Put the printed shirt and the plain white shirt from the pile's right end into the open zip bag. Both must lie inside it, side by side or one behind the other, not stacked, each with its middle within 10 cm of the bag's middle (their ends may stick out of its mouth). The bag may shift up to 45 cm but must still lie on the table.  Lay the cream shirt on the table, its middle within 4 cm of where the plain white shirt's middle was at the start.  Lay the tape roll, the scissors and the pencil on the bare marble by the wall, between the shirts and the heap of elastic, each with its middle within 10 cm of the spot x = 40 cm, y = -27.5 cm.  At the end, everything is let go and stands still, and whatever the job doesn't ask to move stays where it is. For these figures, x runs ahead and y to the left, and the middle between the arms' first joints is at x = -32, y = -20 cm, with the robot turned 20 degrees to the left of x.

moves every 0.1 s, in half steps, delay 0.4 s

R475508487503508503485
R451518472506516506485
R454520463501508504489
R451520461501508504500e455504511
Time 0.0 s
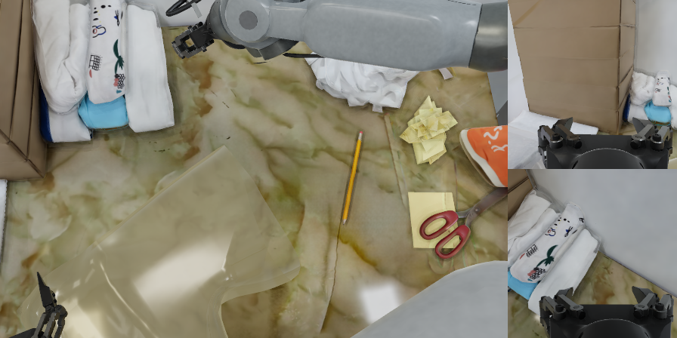C569 R476717398466584542577500563090e585636340 L412713292462526589592501539089e478695145

R446516472506516506500e442508511
R431524458508514504500
R429526452506514504500
R429530452504516507500
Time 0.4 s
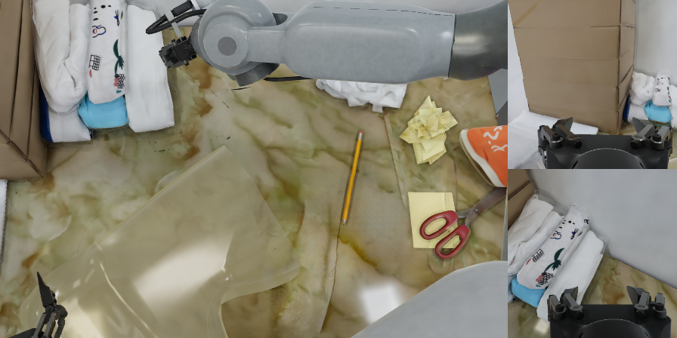C569 R470720395467581548583500556076e579639341 L412713292462526589592501539089e478695145

R430528456504516507500
R428526456506516506500
R428526456506516506500
R433526457506514504500
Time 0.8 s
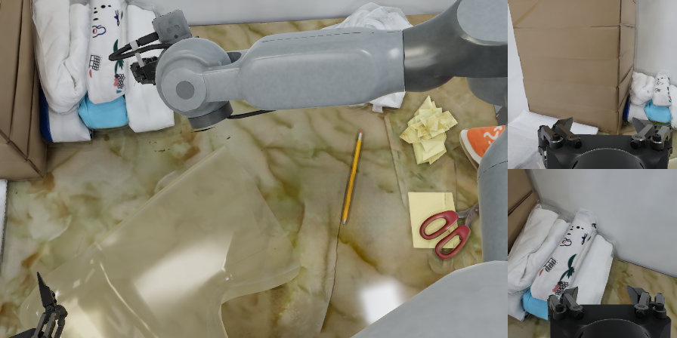C569 R459723389471577557590501544076e567642343 L412713292462526589592501539089e478695145

R454518469503508503500
R462512475503506503500
R469512483503510503500
R468514479503508503500
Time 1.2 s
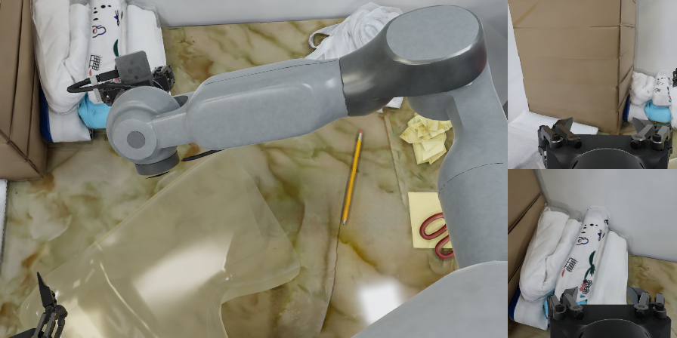C569 R446728382475573564595504532076e551649341 L412713292462526589592501539089e478695145

R471510482503506501500e456498489
R478508486503506501500e461492492
R480502492
R483502493503502501500
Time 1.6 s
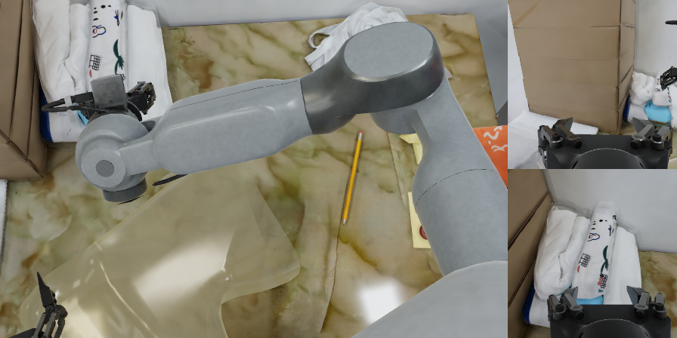C569 R439730378478571567596505526076e541653339 L412713292462526589592501539089e478695145

R487504492503504501500
R487506492503504501500
R486506490501504502500
R492504494e482490497
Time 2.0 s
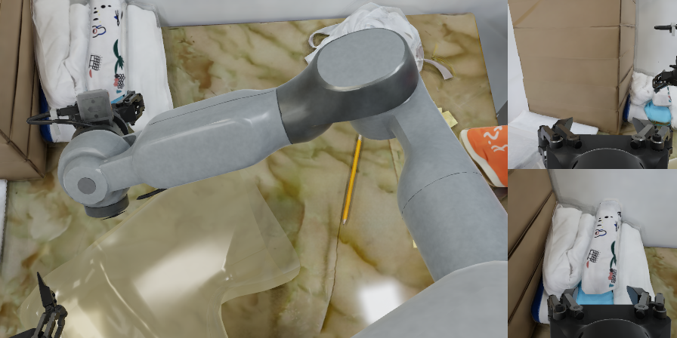C569 R435732376479569569597506523076e535653337 L412713292462526589592501539089e478695145

R495502497e489488499
R497496503
R497496503
hold
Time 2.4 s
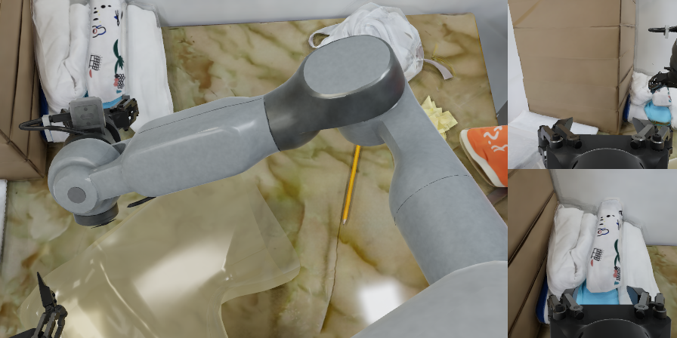C569 R433733374481569570598507520076e531654336 L412713292462526589592501539089e478695145

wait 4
R499520522
R497538541
R506550549499498498500
R504548543
R505538534
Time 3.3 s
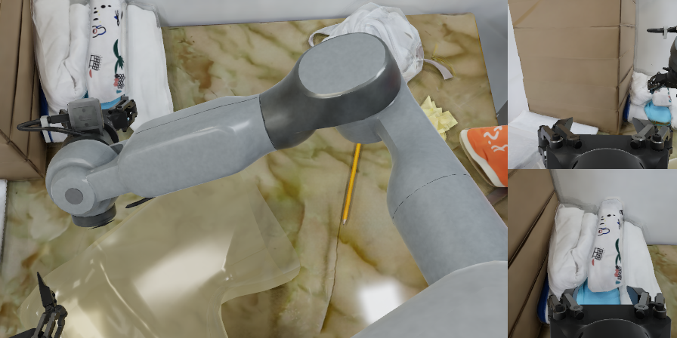C569 R432733375480568570598507520076e530653335 L412713292462526589592501539089e478695145

R504528526
R501516508499500498460
R503508501499500498460
R501504497499500498460
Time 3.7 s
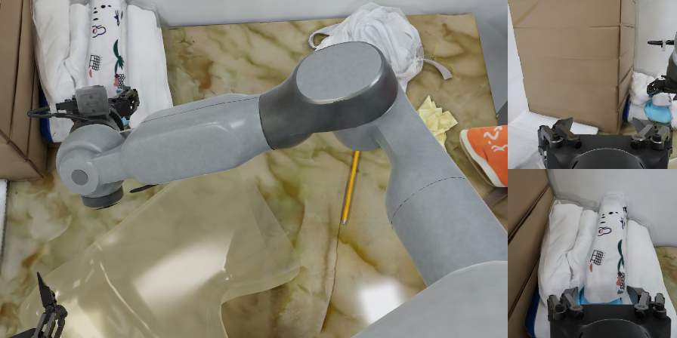C569 R432741384479568570597508522076e530655334 L412713292462526589592501539089e478695145

R501504497500500500460
R501504497500500500460
R501504497500500500460
R505486490
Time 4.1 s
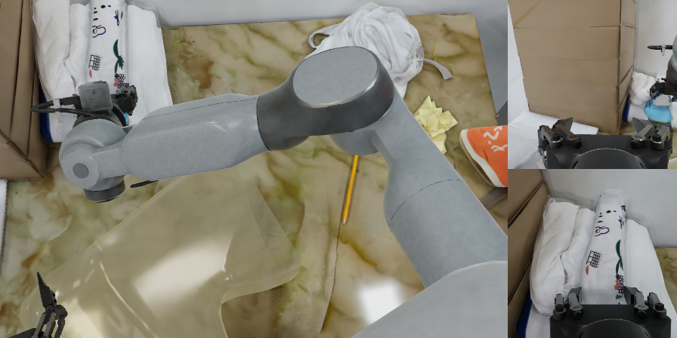C569 R432743386480568570597507521061e529657334 L412713292462526589592501539089e478695145

R507470483
R508448478
R506430481
R501448491
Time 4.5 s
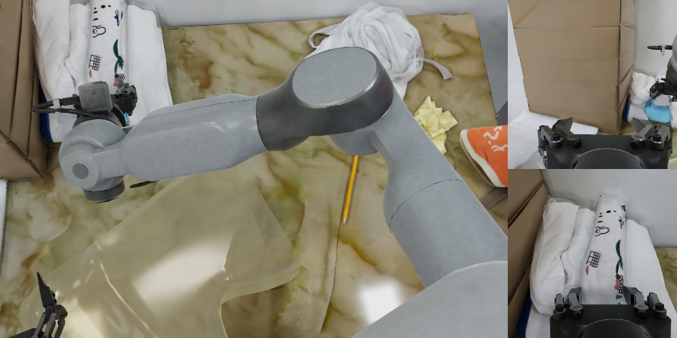C569 R432743386480568570598507521061e530656334 L412713292462526589592501539089e478695145

R498474501
R501492504
R501494504
R499494504
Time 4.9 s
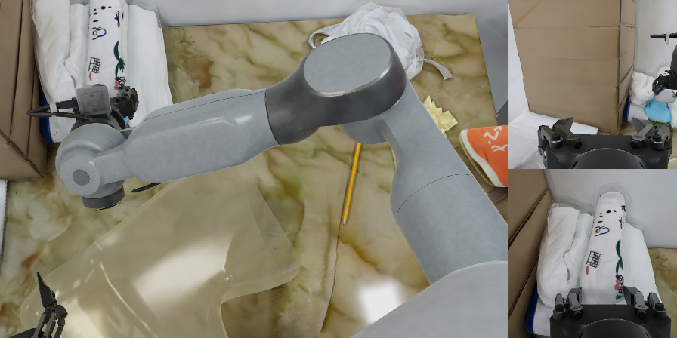C569 R434735381480569570597506521061e532653336 L412713292462526589592501539089e478695145

R499494504
R499494504
R499496503
hold
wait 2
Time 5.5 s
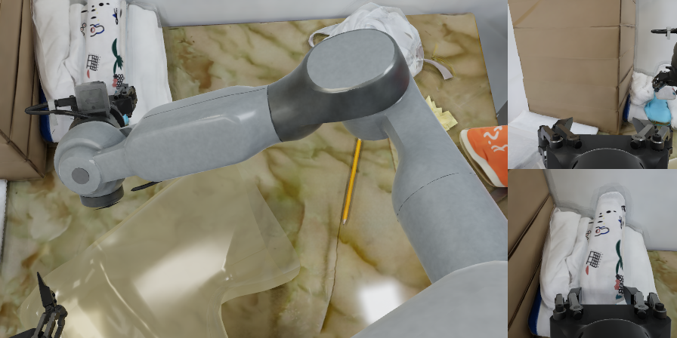C569 R434734381480568570597507521061e533652337 L412713292462526589592501539089e478695145

R515484499501490497490
R530468501503482497490
R546474510503472497490
R556488517501466497490
R566498520501466496490
R568498521503466495490
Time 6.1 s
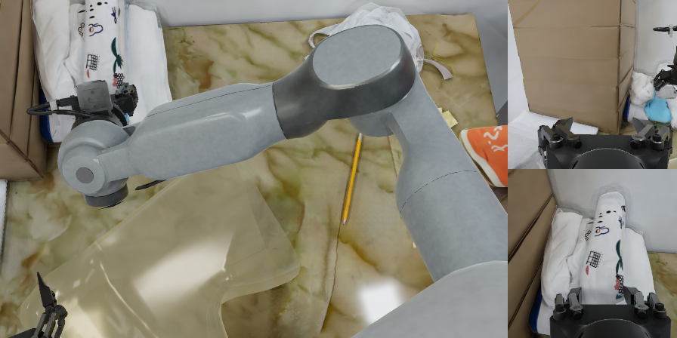C569 R435731380477568569596506526061e536650338 L412713292462526589592501539089e478695145

R564496521503466495490
R566498522500466494490
R566496522501468496490
R567494524503468495490
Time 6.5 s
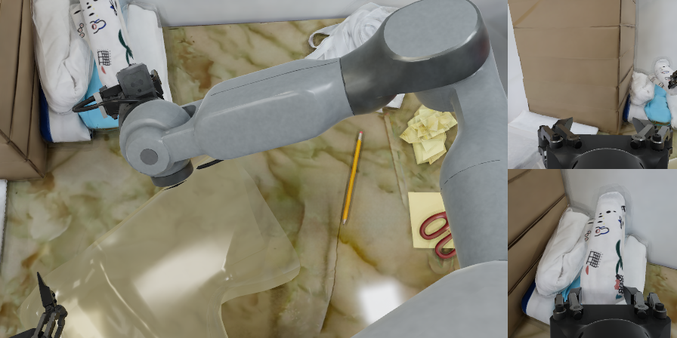C569 R444729382462568563587504549061e555644342 L412713292462526589592501539089e478695145

R568498520503466495490
R568496521501468496490
R571498523500468494490
R569496523500468494490
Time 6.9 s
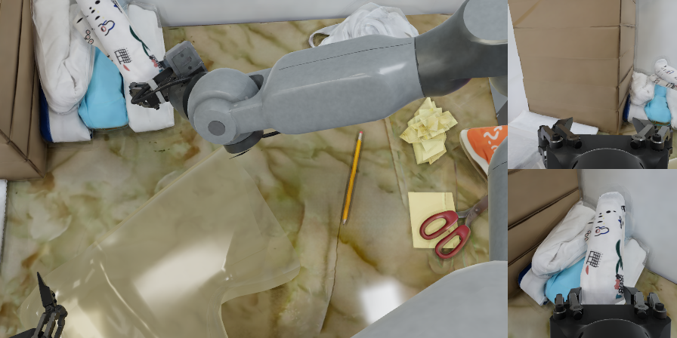C569 R454728385449569551571501570061e574638342 L412713292462526589592501539089e478695145

R572496527500470494490
R571498525500468494490
R573500524502468493490
R576500525502470493490
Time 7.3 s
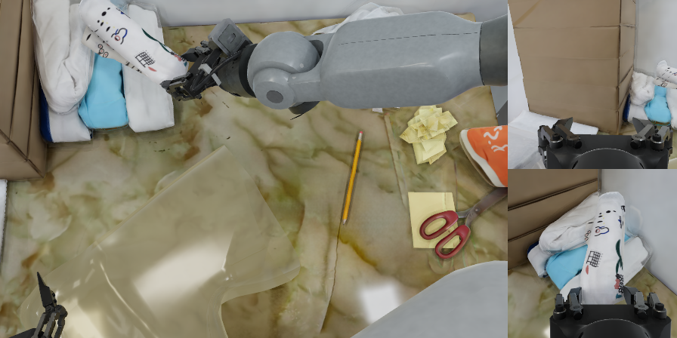C569 R465728386439571536550499587061e589632339 L412713292462526589592501539089e478695145

R577500521500468494490
R577500521499468492490
R578502520499470490490
R578502518499468490490
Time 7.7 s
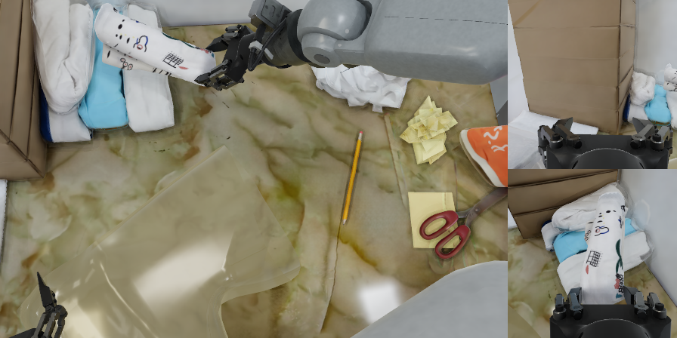C569 R478727388435573519525497597061e598628335 L412713292462526589592501539089e478695145

R549500515500482494490
R549502515500484494490
R559504501497474492490
R553506512500482494490
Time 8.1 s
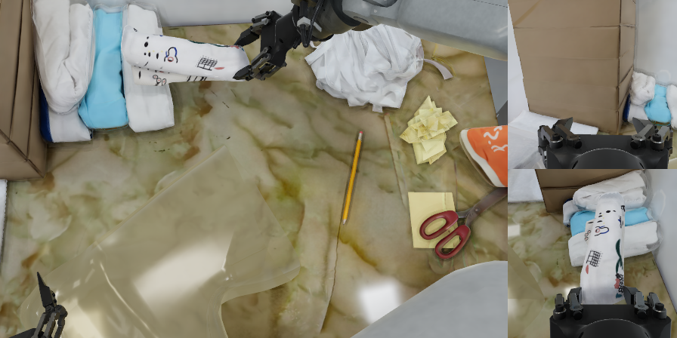C569 R492727390436577502500497600061e600625334 L412713292462526589592501539089e478695145

R552506510500482494490
R561506499497472492490
R553506508499482492490
R552510504499482492490
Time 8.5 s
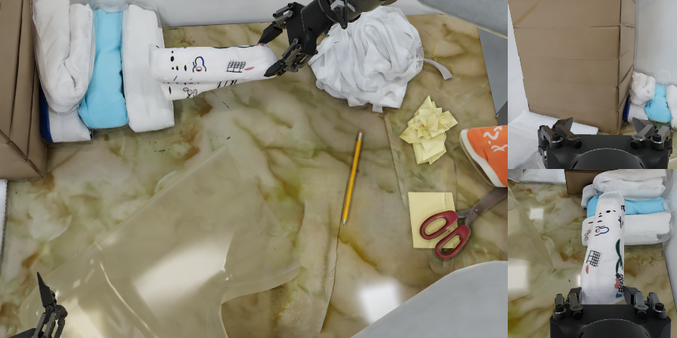C569 R503728392441580492484498599061e600624334 L412713292462526589592501539089e478695145

R560512490497472492490
R552512497498480494490
R552516493496482495490
R561516480496474493490
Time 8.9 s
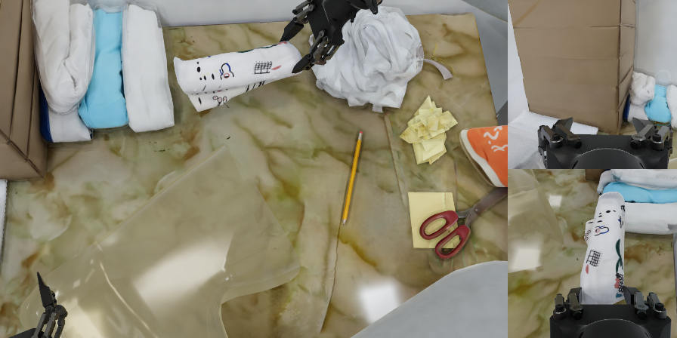C569 R514728392446582483469500595061e598624335 L412713292462526589592501539089e478695145

R554518486496480493490
R551518483497480497490
R553520476495476497490
R557522475494480496490
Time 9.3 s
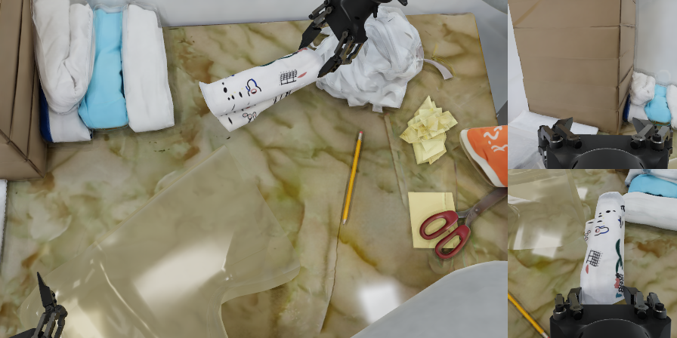C569 R525730390453584472452502588061e595625336 L412713292462526589592501539089e478695145

R543520477495484497490
R533516478496486499490
R525514481496490499490
R520512485497494499490
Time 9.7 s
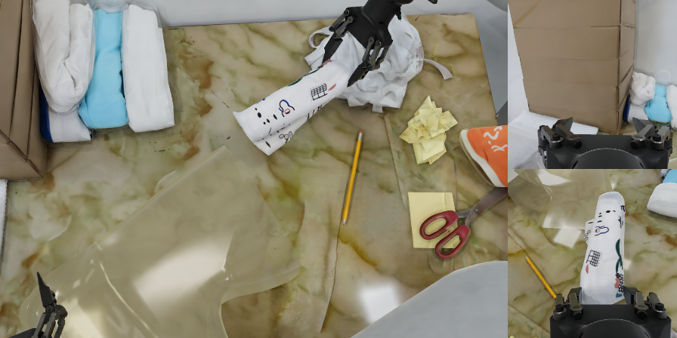C569 R535733386460584463438506579061e594627337 L412713292462526589592501539089e478695145

R516510486497494499490
R516508486497494499490e492496503
R515508489497496499490e492496503
R512506492497496499490
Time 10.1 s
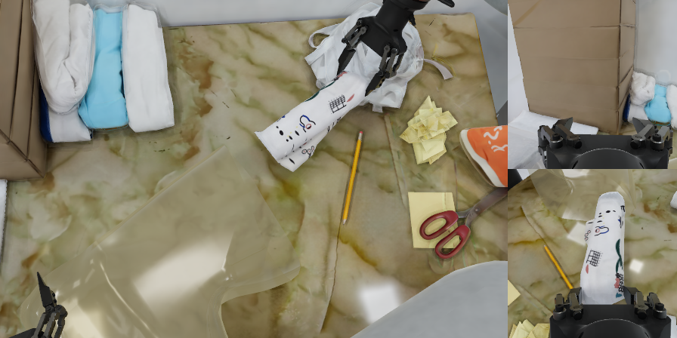C569 R542735383464583458431508572061e593628338 L412713292462526589592501539089e478695145

R510504492498494501490
R510506492
R504504494
R503502497
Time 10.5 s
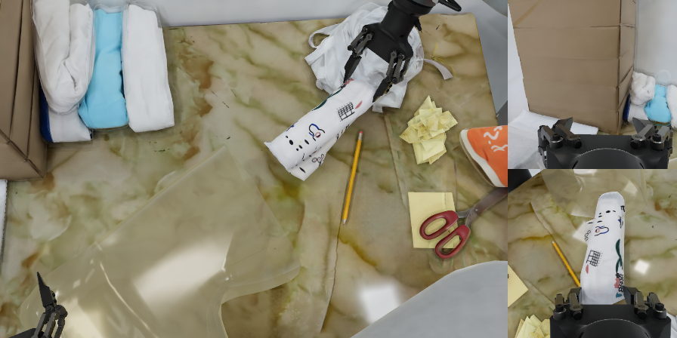C569 R545737380467583455429509570061e593628338 L412713292462526589592501539089e478695145

R503502497
R501502497
R501502497
R501502497
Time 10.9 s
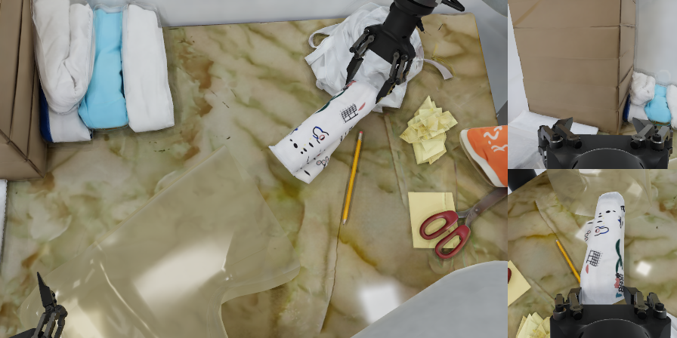C569 R546737380467583454427509568061e592629338 L412713292462526589592501539089e478695145

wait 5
R481510481498500501490
R462520462497500503490
R451524449493498504490
R453524448493500504490
R452526451496500506490
R451524449496498506490
R451522449493500504490
R452522451493500504490
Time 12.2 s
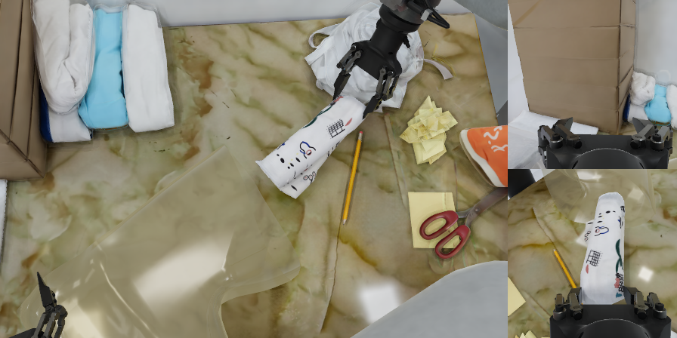C569 R539741373465581452427509568061e593629338 L412713292462526589592501539089e478695145

R447520450494498506490
R444518451494498508490
R442516454494500508490
R442516452494500506490
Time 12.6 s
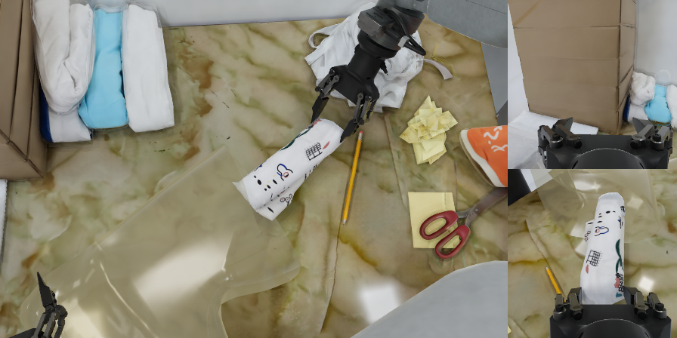C569 R529746363462578449427509568061e592630338 L412713292462526589592501539089e478695145

R441516450494498506490
R442516452494498506490
R442514452496500506490
R441512450496500506490e494520500
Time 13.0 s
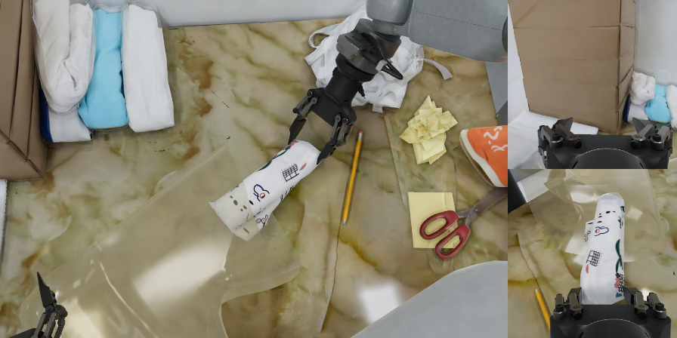C569 R519750355459574447427508568061e590632339 L412713292462526589592501539089e478695145

R443508449496498506490e494522500
R441508450496500506490
R443508449
R448506452497498505490
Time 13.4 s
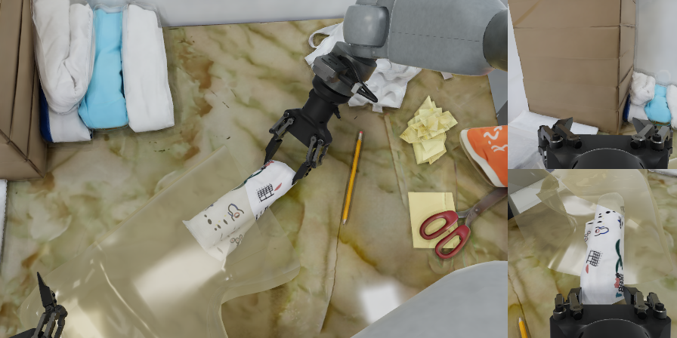C569 R508753346456570445427508568061e587635340 L412713292462526589592501539089e478695145

R464502468
R471504476499502503490
R470504479500506500490
R471504476
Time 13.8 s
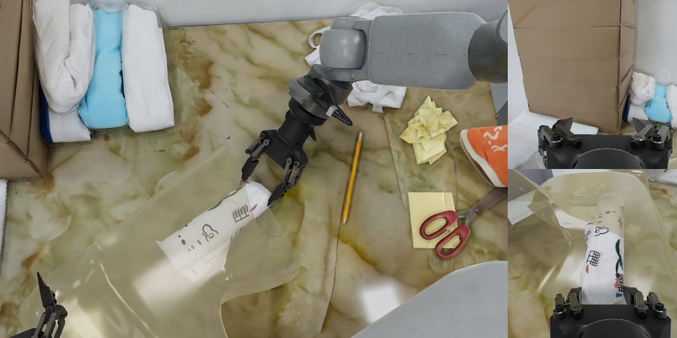C569 R498755337453568443427507568061e585638340 L412713292462526589592501539089e478695145

R476502479499502503490
R480502484
R483502487500504500490
R482500489
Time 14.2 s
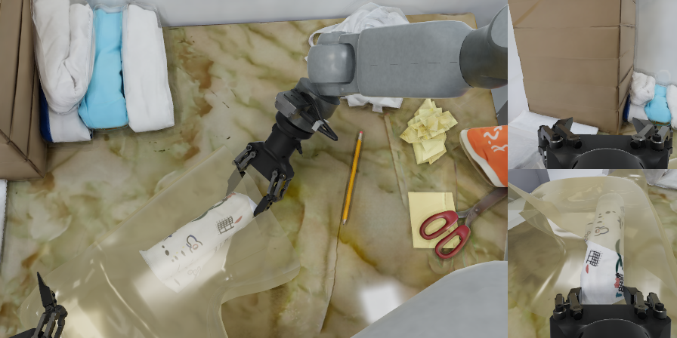C569 R492756333452567444429507570061e583639340 L412713292462526589592501539089e478695145

R484500489
R484500491501502502490
R486502490
R493500492500500500514
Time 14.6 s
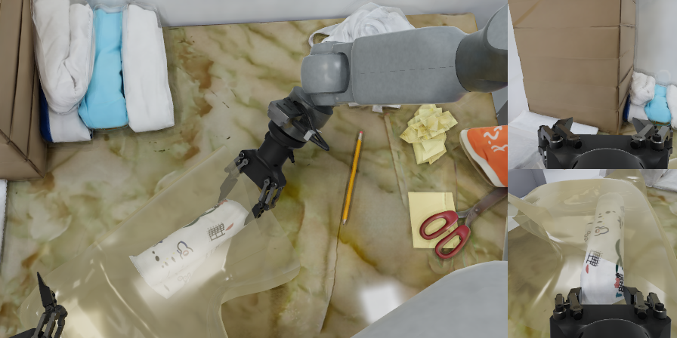C569 R489757330450567445431507572061e582639340 L412713292462526589592501539089e478695145

R499500496500500500512
R499500496500500500510
hold
hold
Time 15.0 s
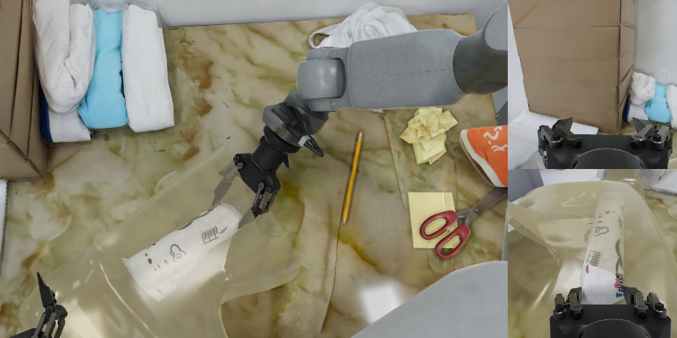C569 R486757329449567446432506573061e582639340 L412713292462526589592501539089e478695145

hold
hold
hold
hold
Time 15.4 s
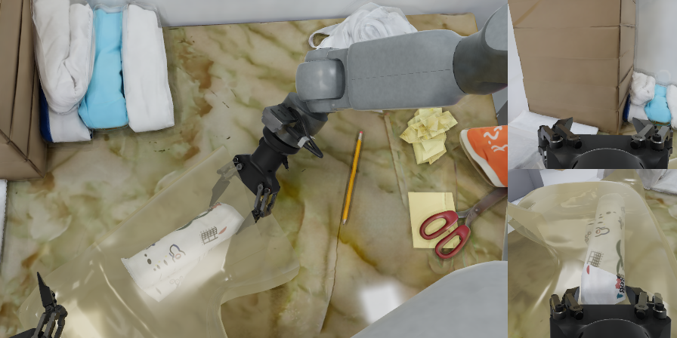C569 R486757328449567446432507573071e583639340 L412713292462526589592501539089e478695145

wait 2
R517482520
R536464539
R553442564
R561434576
R544442582502510499500
R526456578502516499500
R516464568500516500500
R500474570500522500500
